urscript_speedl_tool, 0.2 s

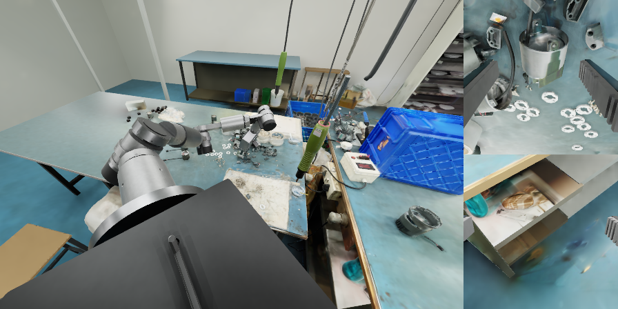R 489 564 -217, 66 63 42, 55 -1 -84, 92. L 73 602 704, -21 94 28, -54 13 -83, 58. Base. Head 57 43. Camera 677, 0 67 74, 100 0 0

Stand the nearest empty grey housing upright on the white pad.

speedl(in_tool([0.000, 0.000, 0.000, 0.00, 0.00, 0.00]), a=5) # right
rq_move(0) # right
speedl(in_tool([0.001, 0.004, 0.035, 0.01, 0.01, 0.01]), a=5) # left
rq_move(95) # left
set_base([0.000, 0.000, 0.00])
set_head([0.00, 0.00])
